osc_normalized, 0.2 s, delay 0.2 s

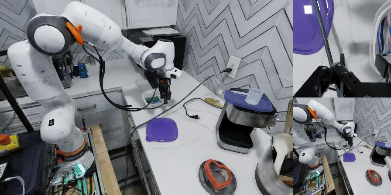R 529 20 90, 1 -2 -100, 18 98 -2, 55. Camera 139 -568 602, 35 74 -57, 90 -44 -2

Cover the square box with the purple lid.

[-0.092, -0.156, -0.012, 0.005, 0.003, -0.070, 0.30]
